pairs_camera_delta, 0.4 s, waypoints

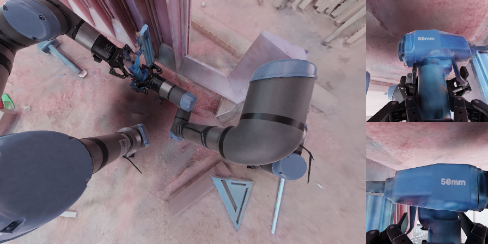R -221 -241 581, -82 -52 25, -55 83 -8, 87. L -207 -221 541, 65 39 65, 45 -89 9, 50. Camera 740, -2 -11 -99

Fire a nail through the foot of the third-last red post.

R: position x=-28 y=-9 z=+4 rotation rx=+0.4 ry=-0.9 rz=-0.9 grip=+1 | L: position x=-28 y=-6 z=+4 rotation rx=+1.2 ry=-0.6 rz=-0.7 grip=-40
